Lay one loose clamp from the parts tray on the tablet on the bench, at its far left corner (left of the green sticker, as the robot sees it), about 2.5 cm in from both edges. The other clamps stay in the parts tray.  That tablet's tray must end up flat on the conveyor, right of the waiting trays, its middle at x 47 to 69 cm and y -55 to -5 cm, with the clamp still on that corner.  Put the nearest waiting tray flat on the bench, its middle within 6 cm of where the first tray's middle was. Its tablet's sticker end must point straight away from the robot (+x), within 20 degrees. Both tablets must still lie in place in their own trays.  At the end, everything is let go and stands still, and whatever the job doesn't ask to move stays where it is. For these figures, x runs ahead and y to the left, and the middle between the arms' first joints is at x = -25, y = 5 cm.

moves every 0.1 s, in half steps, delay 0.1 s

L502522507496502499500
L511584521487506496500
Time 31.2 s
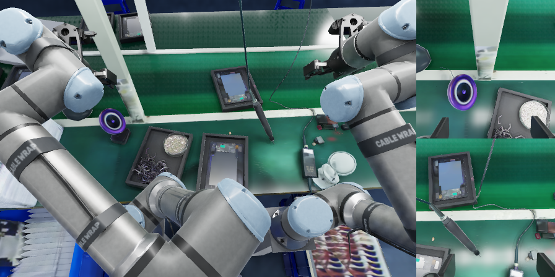C558 R587630386497589546600500505088 L415630375497589545600500506087

L531676540471512493500
L565774544457520490500
L562744536463518493500
L600800519452522496500
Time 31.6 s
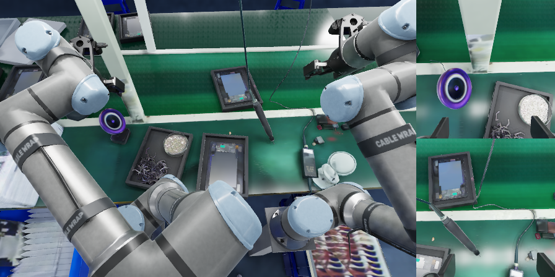C558 R587630386497589546600500505088 L419652380502594534600497501087

L582726506465518500500
L614768477456522503500
L590702474466516504500
L610730444462520508500
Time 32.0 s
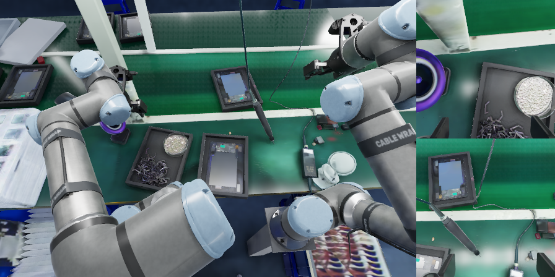C558 R587630386497589546600500505088 L429679381505598520600496494087

L612726424462520511500
L590676433471518511500
L574642435478514509500
L545588455486510506500
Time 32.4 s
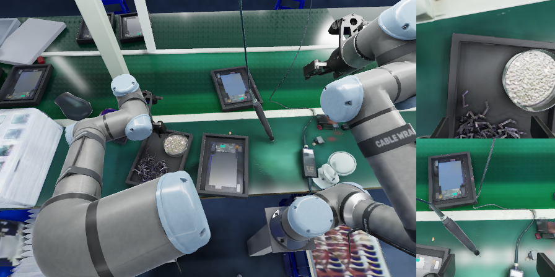C558 R587630386497589546600500505088 L442706373502600504599499485087

L527552471492506503500
L515528484494504503500
L507514493
L504508496
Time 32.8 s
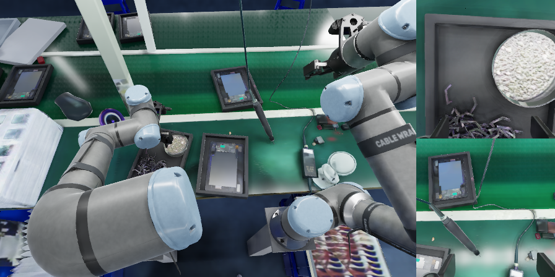C558 R587630386497589546600500505088 L445712369500600501599500483087

L501504499
hold
hold
hold
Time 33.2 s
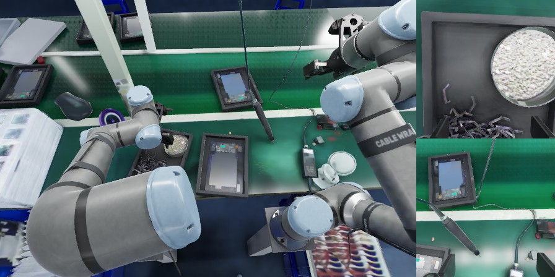C558 R587630386497589546600500505088 L446713369500600500598500483087

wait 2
R494506492500500500460 L496506502501494499460
R488514483500500500460 L492512503501490499460
R484520477500500500460 L487520502501486499460
R481526471 L486526503500484500490
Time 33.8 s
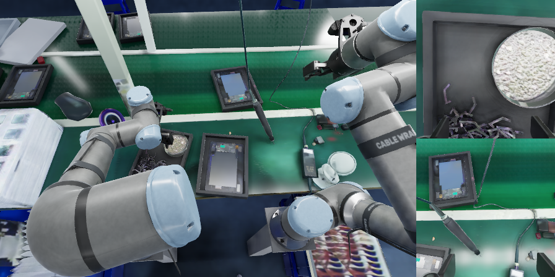C558 R587631385497589546600500505081 L445714369500600500599500485080

R478528468500500500460 L485528502500484500460
R479528467500500500460 L486528503500484500460
R479528467500500500472 L483528503500484500462
R479528467500500500477 L483528503500482500467
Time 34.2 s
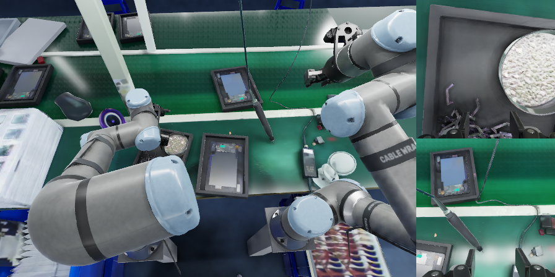C558 R584633382497589546600500505046 L444717370500600500600500491046

R479528467500500500480 L483530503500482500470
R479528467500500500490 L483530503500482500480
R478528468 L483530503500482500494
R479526470 L483528503500484500500
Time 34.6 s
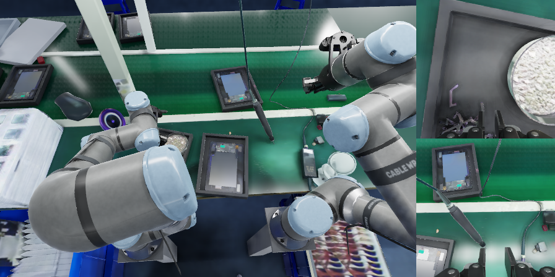C558 R581637377497589546600500505025 L442721370500600500600500499014

R482522475 L487522502500486500500
R485520478 L493522502500490500500
R487518479 L496520502
R487518479 L497520500
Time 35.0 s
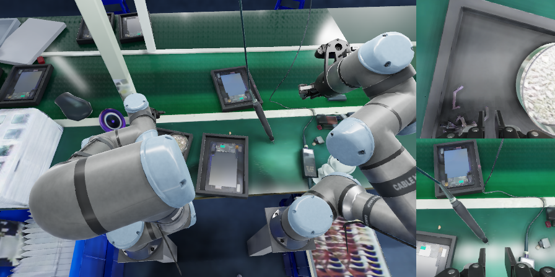C558 R579640374497589546600500505025 L440723371500600500600500504014

R487516479 L497520500
R488516481 L499518499
R489514482 L500518500
R490514485 L500516500
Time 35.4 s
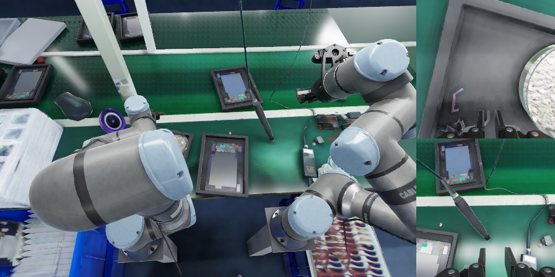C558 R578641372497589546600500505025 L440725371500600500600500505014

R491512486 L500514500
R492512488 L500514500
R492510488 L500512500
R494510489 L500510500
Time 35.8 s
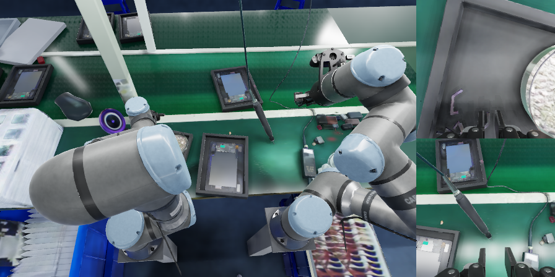C558 R576643370497589546600500505025 L440727371500600500600500505014

R494508492 L500510500
R494508492 L500508500
R496506493 L500508500
R496506493 L500508500
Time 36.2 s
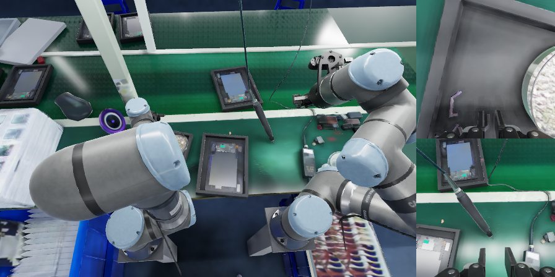C558 R576644369497589546600500505025 L440728371500600500600500505014

R496506493 L501508499
R497506494 L500506497
R497506494 L500506497
R497506494 L500506500
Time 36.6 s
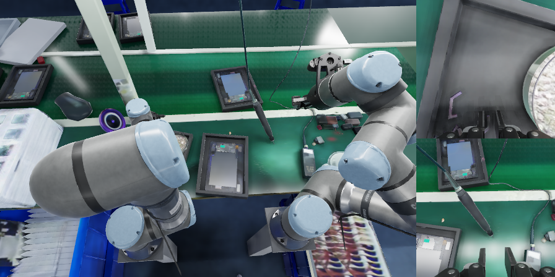C558 R575645369497589546600500505025 L440729371500600500600500505014

R497504494 L500506500
R498502496 L500506500
L500506500
L500508500
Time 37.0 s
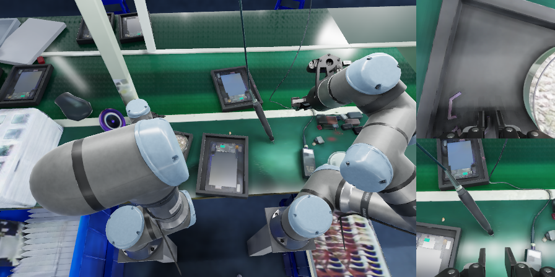C558 R575645368497589546600500505025 L440730371500600500600500505014

L500508500
L500506500500502500486
L500504500500502500486
L500502500500502500486
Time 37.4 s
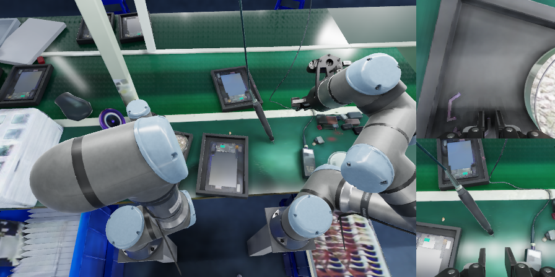C558 R575645368497589546600500505025 L440731371500600500600500505014

hold
L500502500500500500492
hold
hold
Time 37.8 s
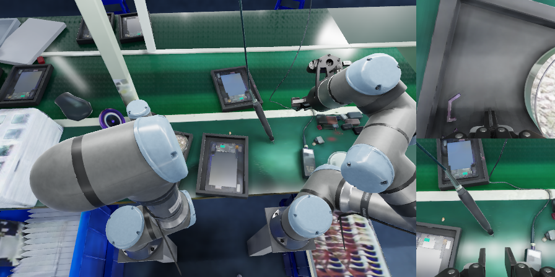C558 R575645368497589546600500505025 L440731371500600500600500505002

L501498499
L501496499
L502496504
L503494511
L503490514
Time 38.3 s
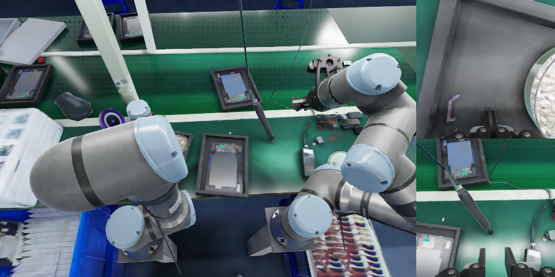C558 R575645368497589546600500505025 L440731371500600500600500505002

L503486517
L503468514
L502450513
L512428511
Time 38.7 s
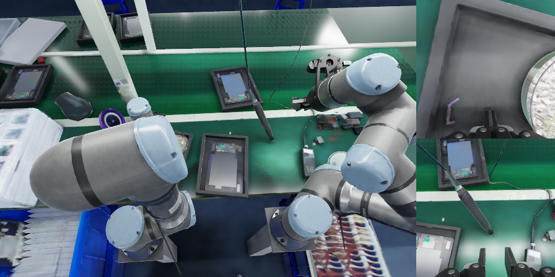C558 R575645368497589546600500505025 L441729373500600500600500505002

L523412510
L530416509
L536424509
L527446506
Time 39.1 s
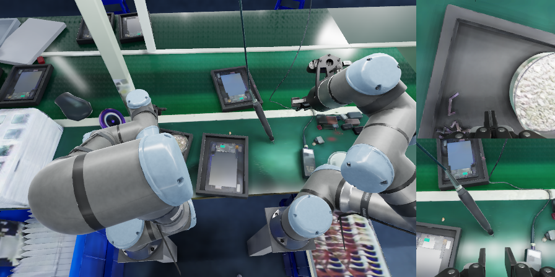C558 R575645368497589546600500505025 L443720374500600500600500505002

L519464504
L511480502
L506488503
L501492501
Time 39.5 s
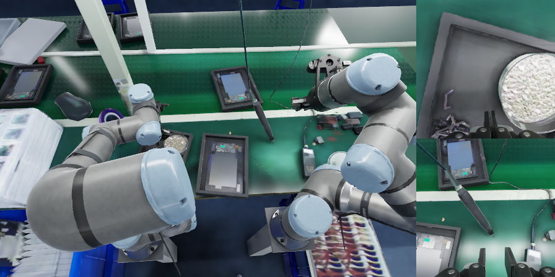C558 R575645368497589546600500505025 L445715374500600500600500505002

L501494501
hold
hold
hold
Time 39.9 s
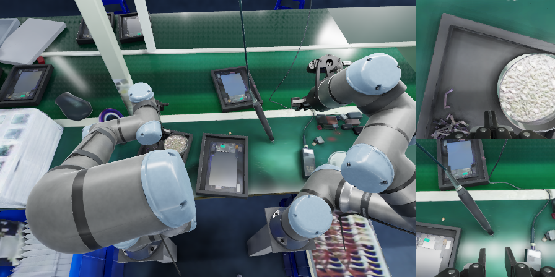C558 R575645368497589546600500505025 L446715374500600500600500505002

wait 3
L510502507
L542504520
L591506541
L649512557
L709518563
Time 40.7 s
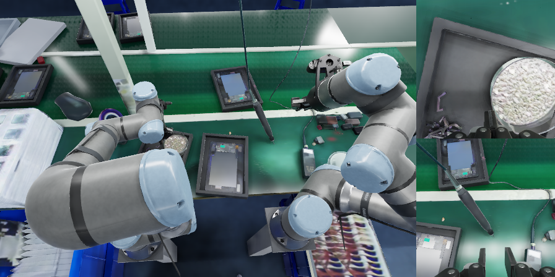C558 R575645368497589546600500505025 L450715376500600500600500505002

L758526557
L714524540
L733530523
L732536503
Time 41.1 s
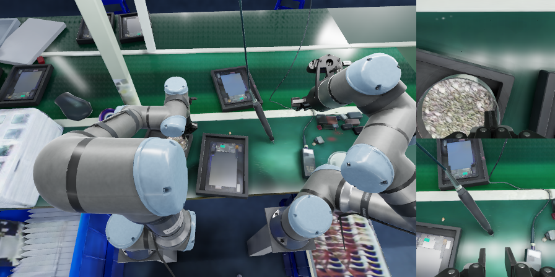C558 R575645368497589546600500505025 L476717384500600500600500505002

L727538490
L690534483
L635524484
L583516487
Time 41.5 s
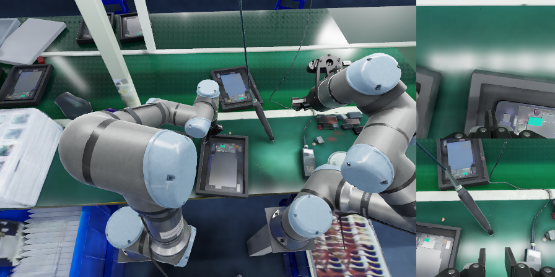C558 R575645368497589546600500505025 L504721383500600500600500505002

L544508491
L520506496
L510504498
L503502500
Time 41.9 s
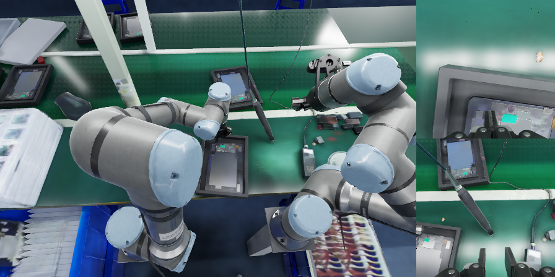C558 R575645368497589546600500505025 L509722382500600500600500505002

hold
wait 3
L497512503
L495536506
L493548507
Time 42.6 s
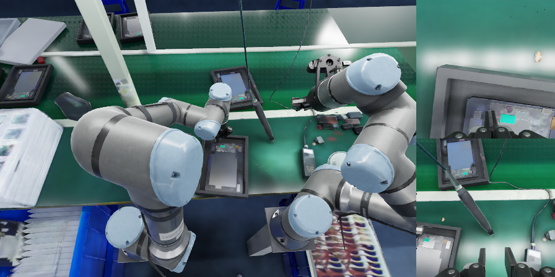C558 R575645368497589546600500505025 L510723382500600500600500505002

L494544503
L496532502
L497518500
L499510499
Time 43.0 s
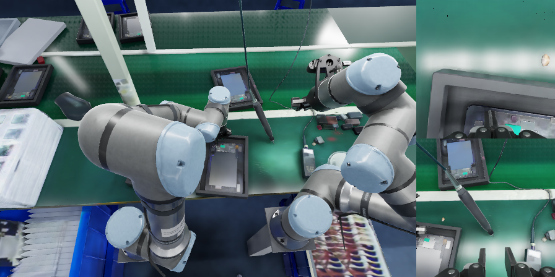C558 R575645368497589546600500505025 L509728383500600500600500505002

L499504499
hold
hold
L500498500499500499523
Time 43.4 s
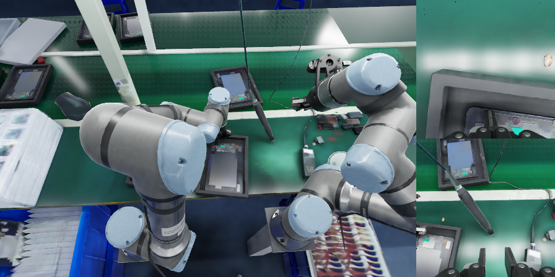C558 R575645368497589546600500505025 L509728383500600500600500505002

L500498500500500500523
L500498500500500500523
L500496500500500500523
L501488501500500500517
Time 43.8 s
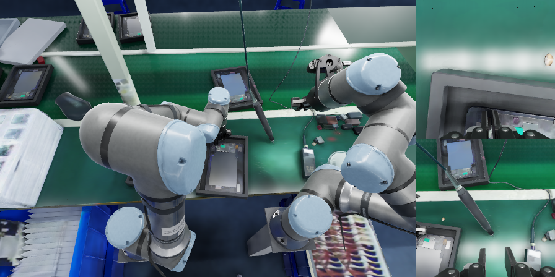C558 R575645368497589546600500505025 L509729383500600500600500505022

L501480501
L501466501
L501454501
L468430517
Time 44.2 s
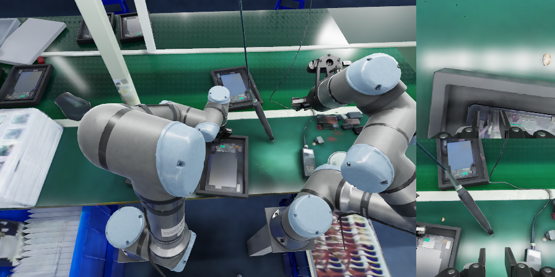C558 R575645368497589546600500505025 L509726383500600500600500505024

L436412533
L407396547
L386386555
L375382561
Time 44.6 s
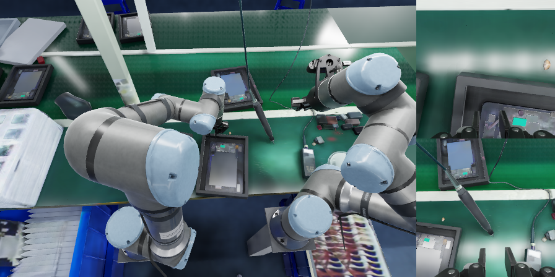C558 R575645368497589546600500505025 L501715387500600500600500505024

L401408547
L400408549
L397406549
L386396555500498500500
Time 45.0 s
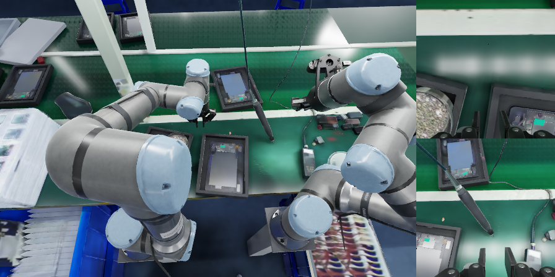C558 R575645368497589546600500505025 L490705393500600500600500505024

L376388560
L371382563
L401408547
L408416543
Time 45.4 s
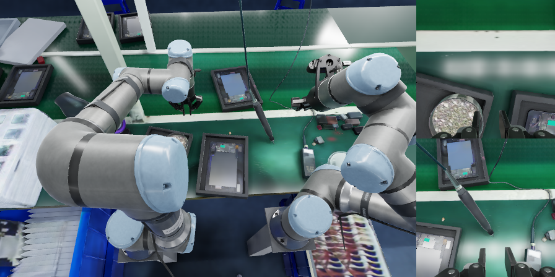C558 R575645368497589546600500505025 L474690400500600499600500505024

L415422538
L428434534
L440444529
L458462521
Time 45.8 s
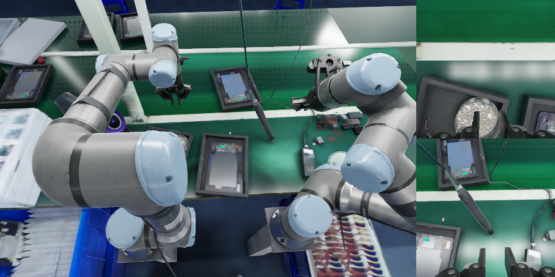C558 R575645368497589546600500505025 L464682405500600499600500506024

L475476512
L485488508
L493494504
L497498503
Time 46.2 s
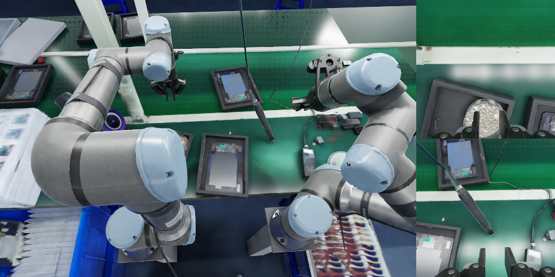C558 R575645368497589546600500505025 L461679406500600500600500506024

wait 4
R490504505
R465514511493500502500
R424532523489500503500
R375556531479502505500
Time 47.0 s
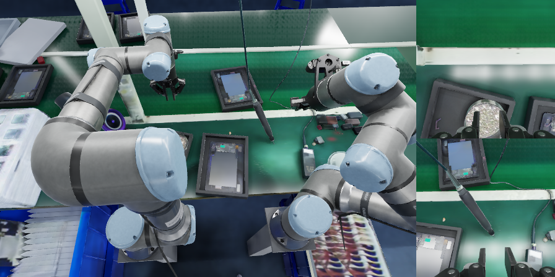C558 R573646369497589545600501505025 L461679406500600500600500506024

R327584539472502507500
R286616539463504507500
R326600529470504505500
R305624521465504506500
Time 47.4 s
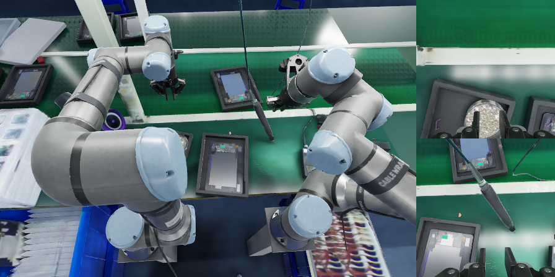C558 R552656373495594534600504504025 L461679406500600500600500506024

R292650509461506504500
R333626503468506503500
R316656490463508501500
R311680474460510499500
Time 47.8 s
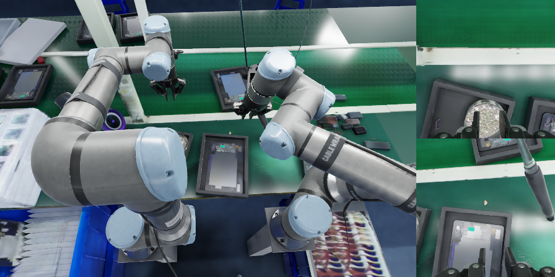C558 R532669375494597522600506502025 L461679406500600500600500506024

R351648476469508498500
R346672460466508496500
R354682449464510494500
R358696436463510493500
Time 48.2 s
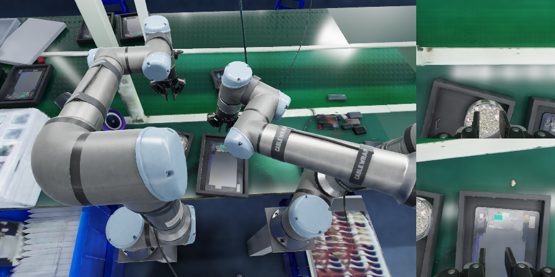C558 R510691372495600507600505497025 L461679406500600500600500506024

R373694431466512493500
R399672433470510491500
R429632445477508492500
R456588462486506495500
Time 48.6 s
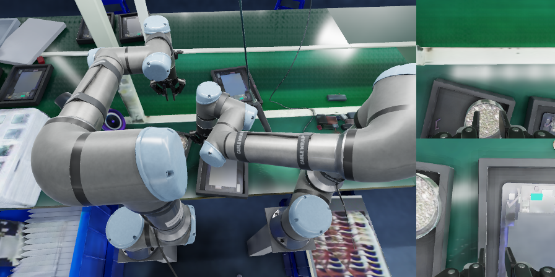C558 R496710365497600495600502492025 L461679406500600500600500506024

R475552477491504497500
R490528488
R496514493
R498508496
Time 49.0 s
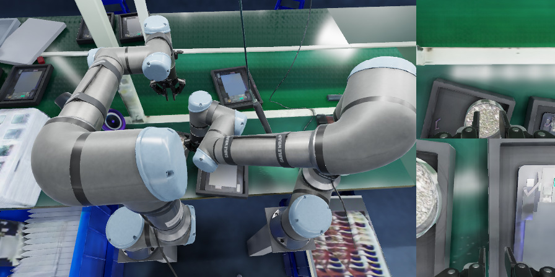C558 R492718361499599490600500490025 L461679406500600500600500506024

R500504497
hold
hold
hold
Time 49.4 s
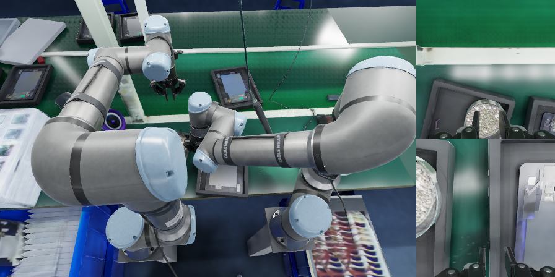C558 R492719361499599489600500490025 L461679406500600500600500506024

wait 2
R500522492496498499500
R500566473486498501500
R502588463483498501500
R500578467485498502500
R501556476489500500500
R501532487494500500500
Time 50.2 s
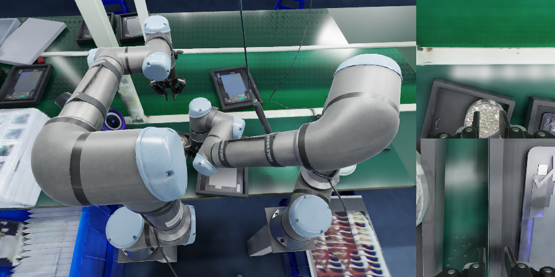C558 R492728357499599483600500491025 L461679406500600500600500506024

R500516494
R500508497
hold
hold
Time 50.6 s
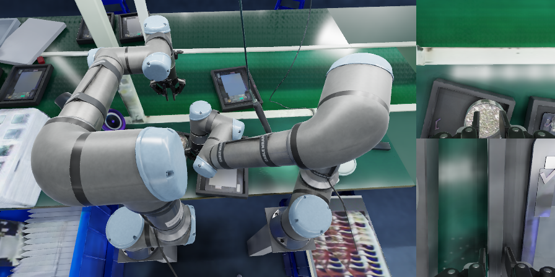C558 R492730356499598482600500491025 L461679406500600500600500506024

hold
hold
R501498501500500500476
R501498501500500500476
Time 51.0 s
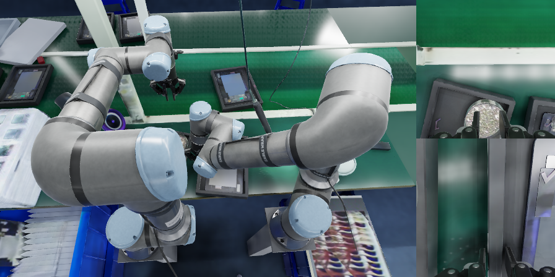C558 R492730356499598482600500491025 L461679406500600500600500506024

R501498501500500500476
hold
R500488500500500500507
R499480501500500500510
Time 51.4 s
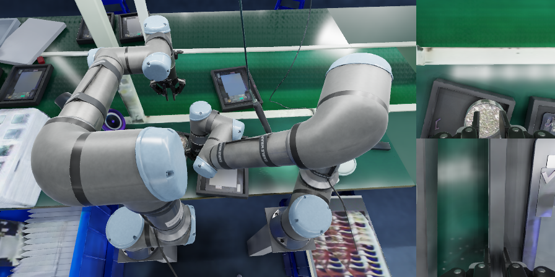C558 R492730356499598482600499491015 L461679406500600500600500506024

R500462500500500497486
R500448503498498496486
R510440501498508493486
R521436501498518490476
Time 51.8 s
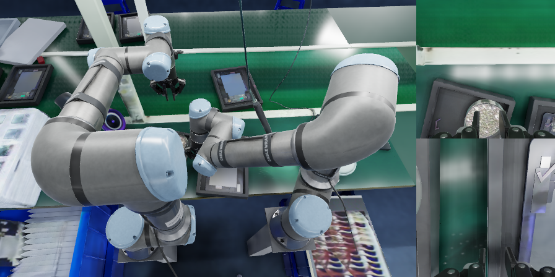C558 R492726356500598481600498491018 L461679406500600500600500506024

R550420500500534492483
R575406499500546494500
R500500500500500500500
R500500500500500500500
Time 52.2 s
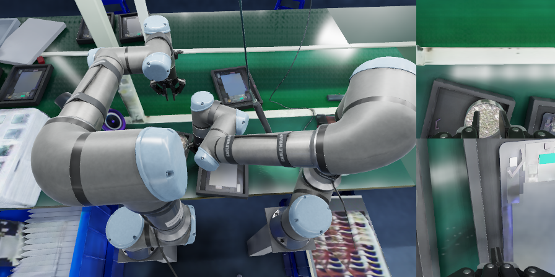C558 R498717356501598481597495478001 L461679406500600500600500506024

R483520501500490500500
R487512499500494500500
R492504500
R494502500
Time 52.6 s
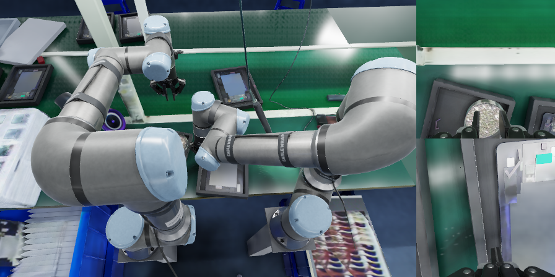C558 R496719356501598481598495482001 L461679406500600500600500506024

R497502500
hold
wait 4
R489506500500494503524
R480512501500488506524
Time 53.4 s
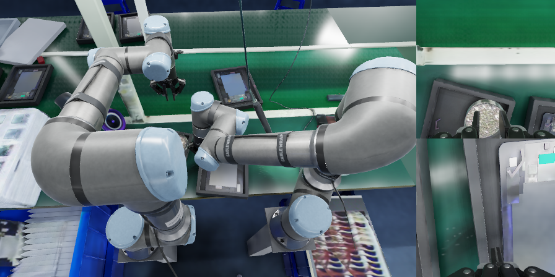C558 R496719356501598481598495482001 L461679406500600500600500506024

R473516502500484508524
R469518501502482510524
R472516501500484508517
R480520501500488506500
